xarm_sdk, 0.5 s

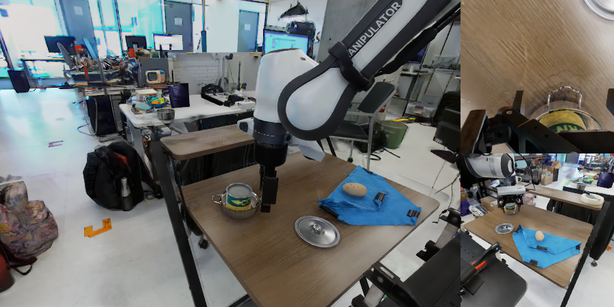R 626 132 32, 0 -1 -100, -84 54 0, 83. Camera 257 440 382, 79 -44 -43, -47 -88 4
arm.set_servo_cartesian([625.7, 132.0, 32.3, 180.0, -0.5, -122.9])
arm.set_gripper_position(850)

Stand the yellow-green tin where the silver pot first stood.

arm.set_servo_cartesian([657.0, 175.6, 44.8, 179.8, -0.3, -122.7])
arm.set_gripper_position(848)
